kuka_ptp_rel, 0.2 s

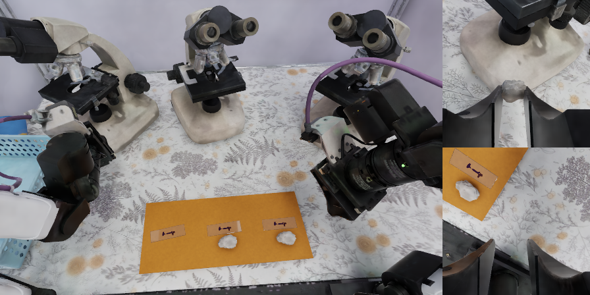R joints 26 54 46 -60 -4 -10, 154 -224 129, 31 22 -93, 59 -81 1, 39. L joints -20 85 15 56 -34 -20, 355 277 104, 95 26 -18, 29 -94 18, 23. Camera -47 -2 571, 61 -2 -79, -5 -100 -1

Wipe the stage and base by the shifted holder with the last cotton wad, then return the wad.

R: GRIP(39.1)
L: PTP_REL {A1 -1.63, A2 -5.91, A3 -0.14, A4 -9.08, A5 3.14, A6 3.31}
L: GRIP(0.0)
